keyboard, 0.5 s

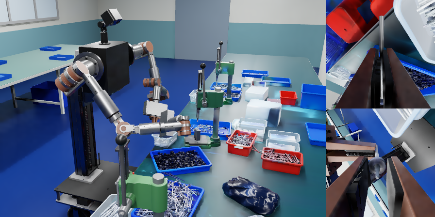R -28 729 1678, -47 49 73, -5 81 -58, 14. L -54 747 1737, -7 81 -58, 88 32 35, 2. Camera 885, 0 34 94, 100 0 0

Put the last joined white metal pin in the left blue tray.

R> d7 r9 s12 z16 L> d2 f2 w5 i1 q2 x2
